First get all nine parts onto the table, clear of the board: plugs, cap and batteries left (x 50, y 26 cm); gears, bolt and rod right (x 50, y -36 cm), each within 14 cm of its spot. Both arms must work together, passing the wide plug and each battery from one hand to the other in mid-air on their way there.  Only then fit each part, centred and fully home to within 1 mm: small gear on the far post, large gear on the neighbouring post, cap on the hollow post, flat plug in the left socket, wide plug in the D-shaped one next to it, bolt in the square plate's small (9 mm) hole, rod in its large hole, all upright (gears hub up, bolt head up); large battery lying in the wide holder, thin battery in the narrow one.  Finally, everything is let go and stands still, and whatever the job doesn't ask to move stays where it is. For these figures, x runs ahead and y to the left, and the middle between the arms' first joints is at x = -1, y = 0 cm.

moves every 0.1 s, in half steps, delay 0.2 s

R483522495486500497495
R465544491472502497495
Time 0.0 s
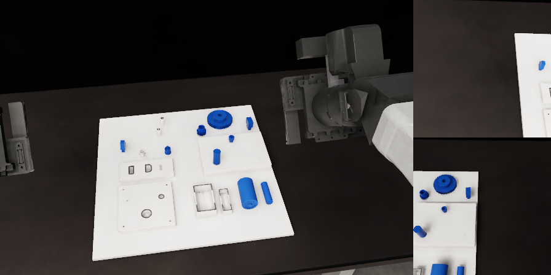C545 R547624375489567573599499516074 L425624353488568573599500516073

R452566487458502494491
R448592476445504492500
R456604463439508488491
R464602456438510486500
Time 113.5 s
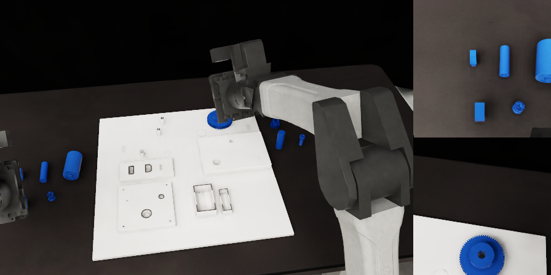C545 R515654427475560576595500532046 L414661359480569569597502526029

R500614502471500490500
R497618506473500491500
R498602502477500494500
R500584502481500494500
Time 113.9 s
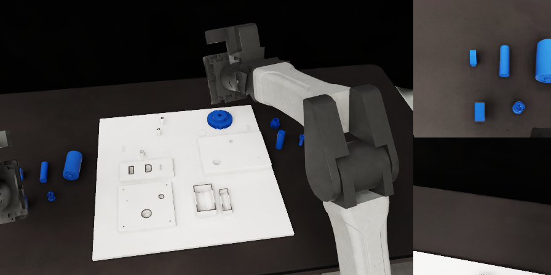C545 R512653435474558578595500532046 L414661359480569569597502526029

R497570504485500495500
R497566506487500495500
R497572504485500495500
R497576504485500495500
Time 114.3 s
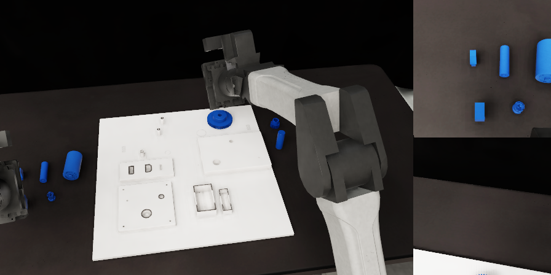C545 R512658436474560576595500532046 L414661359480569569597502526029

R498578502485500495500
R500578500485500495500
R500570498485500495500
R500564498486500497500
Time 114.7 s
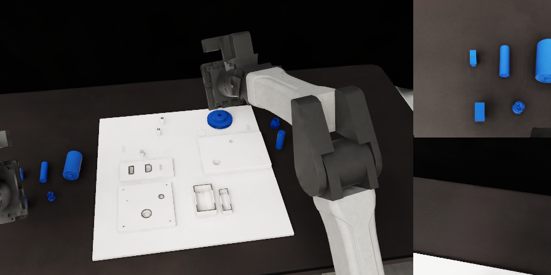C545 R511660438475560576595500532046 L414661359480569569597502526029

R501558496486500497500
R501558496486500497500
R501558496486500497500
R501558494487500495500
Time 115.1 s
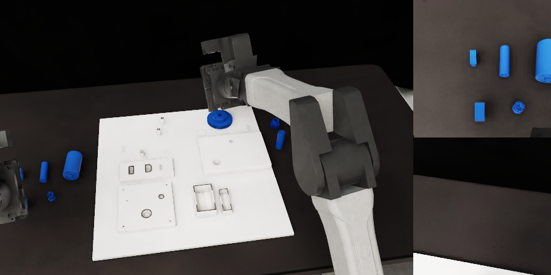C545 R511661438475560575595500532046 L414661359480569569597502526029

R502558490487498495500
R503548486487498495500
R502526490490500498500
R501504496
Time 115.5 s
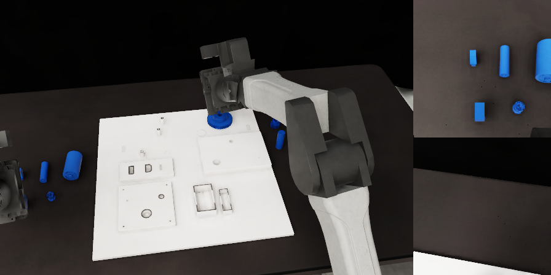C545 R511667439475563573595500532046 L414661359480569569597502526029

R498490502
R497488506
R500492502
R500492502
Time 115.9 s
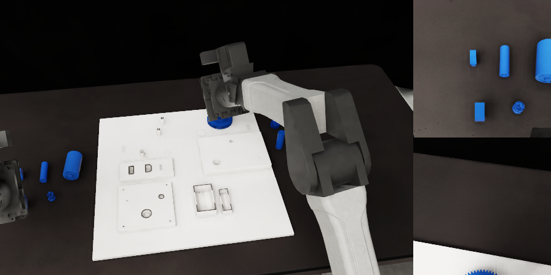C545 R511670437476566571595500532046 L414661359480569569597502526029

R500494502
R500494502
R500494502
R500494502
R500494502
R504494503
R506496503
R506496503
R502496502
R500496500
R500496500
R500496500
R500496500
R500496500
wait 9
R500494502
R499494504502500500460
R499496504502500500460
